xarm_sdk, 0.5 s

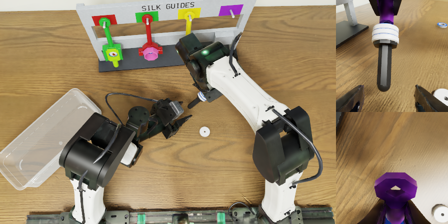R 383 -104 117, 17 -26 -95, -88 -48 -3, 17. L 329 -20 65, 49 -83 -26, -86 -50 0, 44. Camera 43 39 904, 32 -1 -95, -2 -100 0
right.set_servo_cartesian([382.7, -104.3, 117.0, -178.1, -18.0, -62.2])
right.set_gripper_position(156)
left.set_servo_cartesian([329.0, -20.0, 65.1, 179.1, -75.0, -58.9])
left.set_gripper_position(399)

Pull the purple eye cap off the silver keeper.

right.set_servo_cartesian([382.7, -104.3, 116.7, -178.1, -18.0, -62.2])
right.set_gripper_position(0)
left.set_servo_cartesian([348.9, -42.1, 59.1, 183.6, -78.3, -64.1])
left.set_gripper_position(391)
